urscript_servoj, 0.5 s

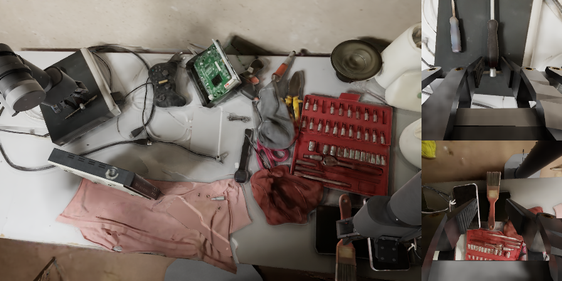R joints -13 50 12 -105 89 105 -114, 325 -347 133, -19 -9 -98, 2 100 -10, 51. L joints -134 -73 143 -87 -25 100 -90, 631 378 74, 26 19 -95, 68 -73 4, 31. Camera 301 -100 734, 34 12 -93, 10 -99 -9
servoj([-0.2260, 0.8643, 0.2034, -1.8391, 1.5534, 1.8362, -1.9814]) # right
rq_move(83) # right
servoj([-2.3314, -1.2802, 2.4890, -1.5190, -0.4276, 1.7540, -1.5649]) # left
rq_move(149) # left

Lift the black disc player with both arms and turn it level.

servoj([-0.2289, 1.0243, 0.2474, -1.7857, 1.5097, 1.7453, -1.8807]) # right
rq_move(76) # right
servoj([-2.3463, -1.2449, 2.3574, -1.5968, -0.5749, 1.8206, -1.5770]) # left
rq_move(143) # left
